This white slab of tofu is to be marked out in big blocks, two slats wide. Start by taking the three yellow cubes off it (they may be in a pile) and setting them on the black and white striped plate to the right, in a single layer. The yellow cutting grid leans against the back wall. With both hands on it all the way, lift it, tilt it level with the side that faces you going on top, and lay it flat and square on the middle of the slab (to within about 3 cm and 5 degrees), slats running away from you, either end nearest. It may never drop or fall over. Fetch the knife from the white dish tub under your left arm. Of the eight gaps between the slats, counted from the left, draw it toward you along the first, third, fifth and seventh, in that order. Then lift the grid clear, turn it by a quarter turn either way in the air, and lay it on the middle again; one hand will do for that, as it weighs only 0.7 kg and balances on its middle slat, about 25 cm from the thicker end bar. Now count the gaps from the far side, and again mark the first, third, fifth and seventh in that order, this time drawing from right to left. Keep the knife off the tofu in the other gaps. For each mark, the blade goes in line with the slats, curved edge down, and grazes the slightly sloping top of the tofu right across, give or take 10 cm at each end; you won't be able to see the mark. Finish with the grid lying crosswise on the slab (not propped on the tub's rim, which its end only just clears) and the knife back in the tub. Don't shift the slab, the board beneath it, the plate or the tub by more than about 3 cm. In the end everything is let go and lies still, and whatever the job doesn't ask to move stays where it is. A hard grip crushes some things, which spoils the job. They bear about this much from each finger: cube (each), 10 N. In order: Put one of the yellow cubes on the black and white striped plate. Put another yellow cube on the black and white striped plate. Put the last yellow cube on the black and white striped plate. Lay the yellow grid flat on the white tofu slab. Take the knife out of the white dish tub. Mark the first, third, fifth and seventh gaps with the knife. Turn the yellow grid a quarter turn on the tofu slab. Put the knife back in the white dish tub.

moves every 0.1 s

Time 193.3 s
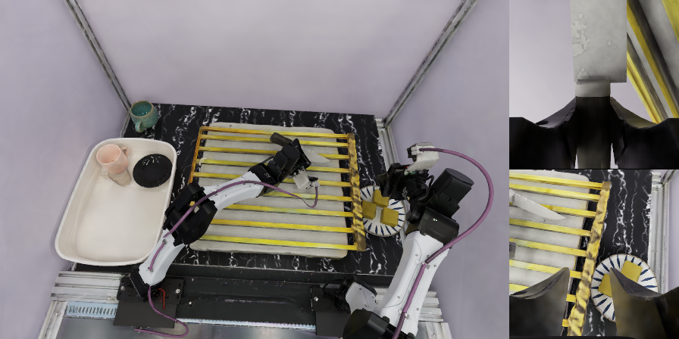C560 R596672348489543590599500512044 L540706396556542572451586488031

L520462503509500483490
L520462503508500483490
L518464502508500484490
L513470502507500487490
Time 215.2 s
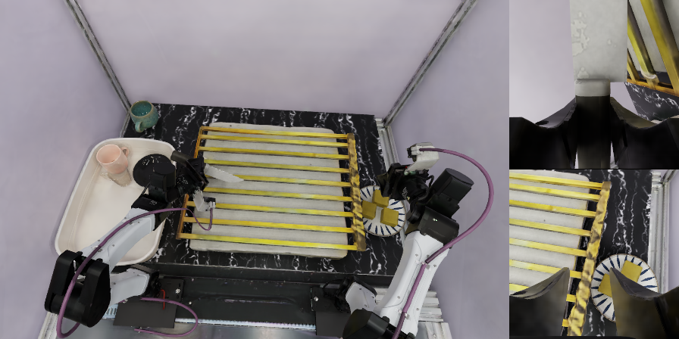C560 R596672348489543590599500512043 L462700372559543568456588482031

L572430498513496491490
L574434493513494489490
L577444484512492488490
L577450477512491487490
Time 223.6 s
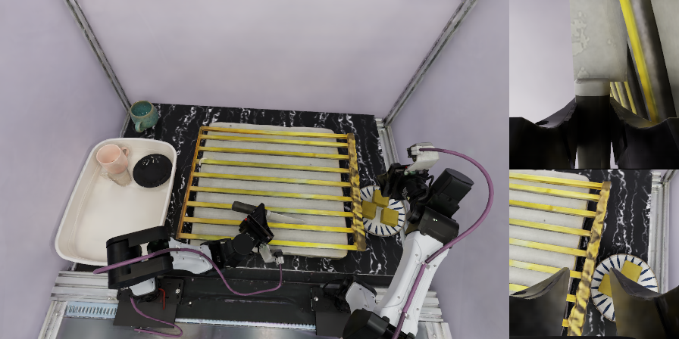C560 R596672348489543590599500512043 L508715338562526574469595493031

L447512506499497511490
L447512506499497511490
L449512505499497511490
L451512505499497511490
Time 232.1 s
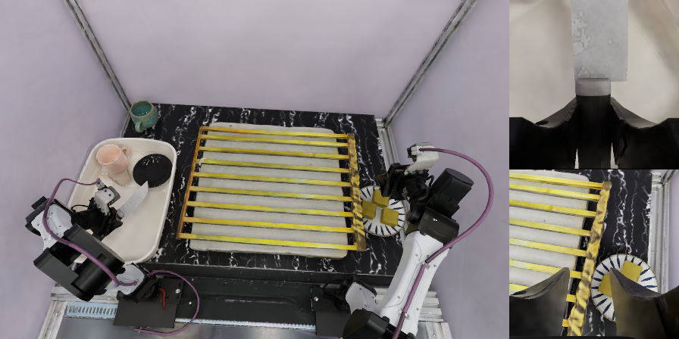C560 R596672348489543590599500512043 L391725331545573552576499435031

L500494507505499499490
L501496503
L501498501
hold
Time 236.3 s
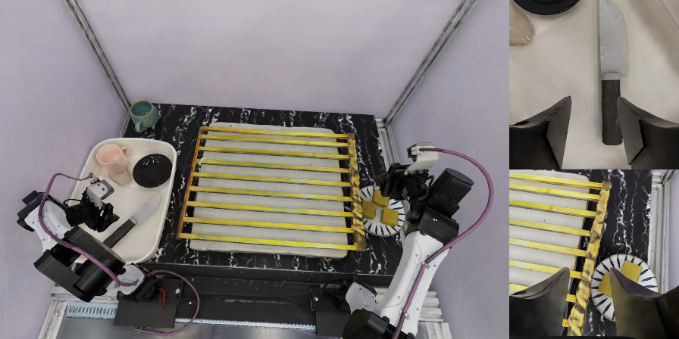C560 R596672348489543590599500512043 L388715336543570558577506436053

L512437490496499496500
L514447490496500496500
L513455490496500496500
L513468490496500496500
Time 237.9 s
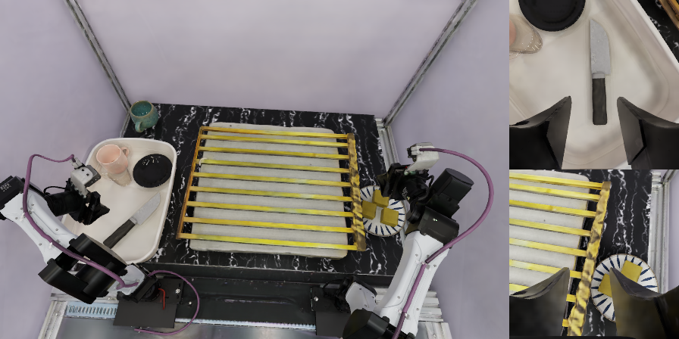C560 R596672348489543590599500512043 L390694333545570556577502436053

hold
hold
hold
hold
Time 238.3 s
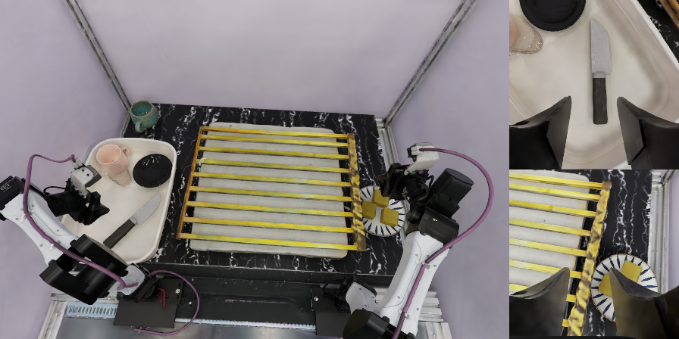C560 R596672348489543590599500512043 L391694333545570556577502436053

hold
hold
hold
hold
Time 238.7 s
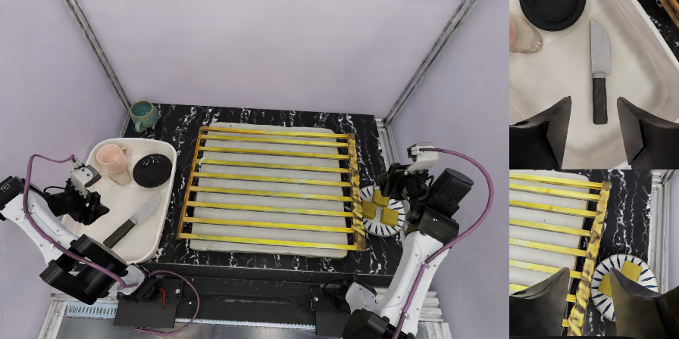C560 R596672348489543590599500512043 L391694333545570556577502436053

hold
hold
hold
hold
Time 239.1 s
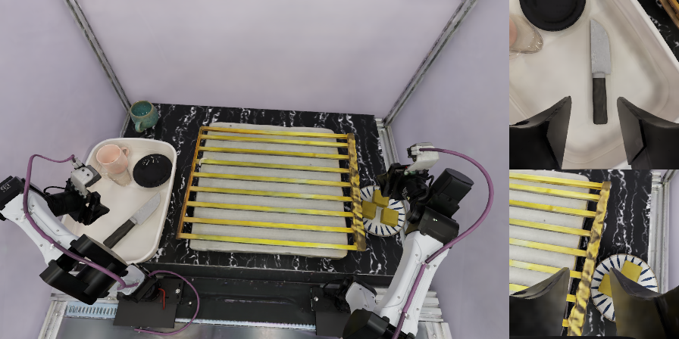C560 R596672348489543590599500512043 L391694333545570556577502436053

hold
hold
hold
hold
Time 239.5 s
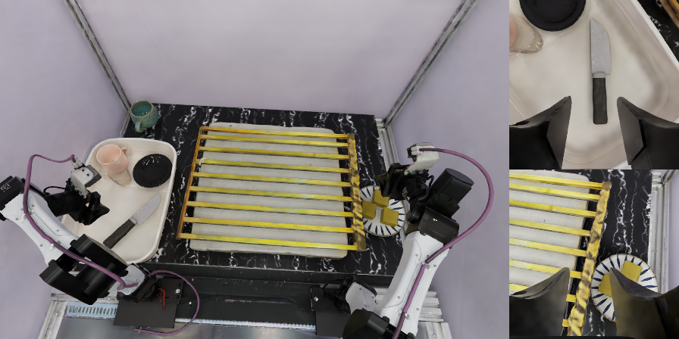C560 R596672348489543590599500512043 L391694333545570556577502436053

done
